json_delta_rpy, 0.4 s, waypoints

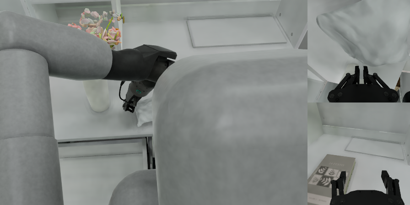R 469 -337 218, 94 25 -23, 26 -97 3, 72. L 492 130 49, 33 34 -88, -94 21 -27, 7. Camera -76 86 752, 63 -5 -78, -8 -100 0

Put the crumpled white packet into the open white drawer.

{"left": {"position": {"x": -9.5, "y": -7.3, "z": 32.4}, "rotation": {"roll": -0.2, "pitch": -0.3, "yaw": -0.1}, "grip": 0.00}}
